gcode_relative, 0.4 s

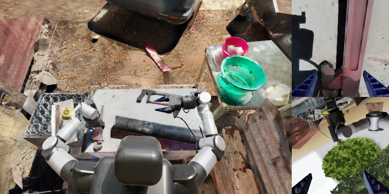R 413 -100 319, -11 98 -18, -90 -2 43, 79. L 332 327 21, -10 -1 -99, 11 -99 0, 71. Camera 23 -49 1208, 45 1 -89, 3 -100 0

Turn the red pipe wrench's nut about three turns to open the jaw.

T1 G91 G1 X0.0 Y0.0 Z0.0 A0.0 B0.0 C0.0 S78.1
T2 G91 G1 X4.5 Y0.4 Z47.2 A0.1 B-0.1 C0.0 S71.8
